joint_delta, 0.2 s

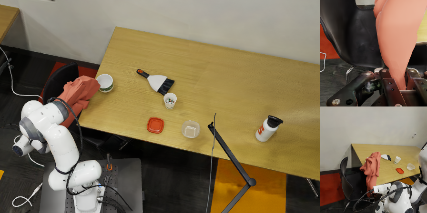R joints 13 28 32 -141 -102 125 -26, 407 252 102, 67 -28 -69, -38 -92 0, 20. Camera -403 -391 1928, 45 -3 -89, -7 -100 0

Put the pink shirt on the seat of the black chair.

R517521493530493473445480
